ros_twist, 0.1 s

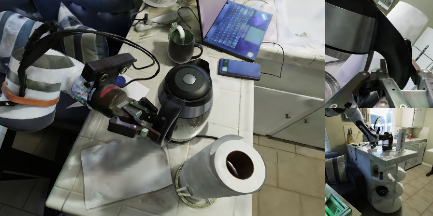R 834 -53 504, 82 -57 -2, -48 -71 52, 37. Camera 834 -187 876, 2 45 -89, 100 -3 1

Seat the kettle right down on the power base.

twist: {linear: {x: 0.001, y: 0.001, z: -0.032}, angular: {x: 0.00, y: 0.00, z: 0.00}}
gripper: {position: 0.000}
